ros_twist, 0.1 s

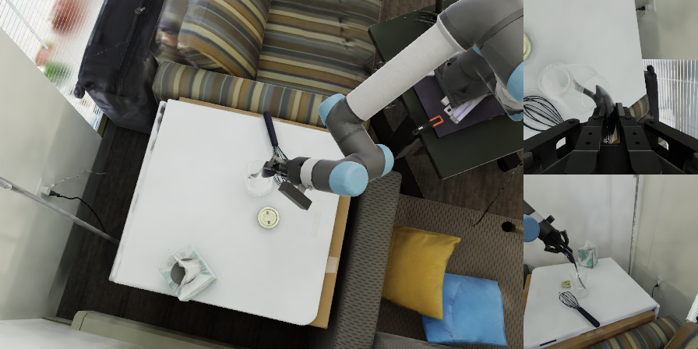R 679 97 245, 45 -50 -74, 47 -57 67, 9. Camera 833 425 1525, -9 -24 -97, -94 35 0

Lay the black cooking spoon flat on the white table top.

twist: {linear: {x: -0.001, y: -0.001, z: 0.055}, angular: {x: 0.06, y: 0.00, z: 0.00}}
gripper: {position: 0.000}
